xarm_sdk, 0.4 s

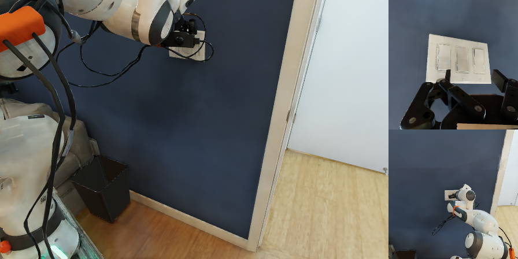R 633 132 443, 67 47 -57, -57 82 1, 78. Camera 21 -540 636, 59 58 -55, 70 -72 -1
arm.set_servo_cartesian([633.0, 132.1, 443.1, 179.0, 55.1, -146.1])
arm.set_gripper_position(747)

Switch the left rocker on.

arm.set_servo_cartesian([617.5, 128.3, 445.7, 180.3, 55.0, -142.7])
arm.set_gripper_position(850)
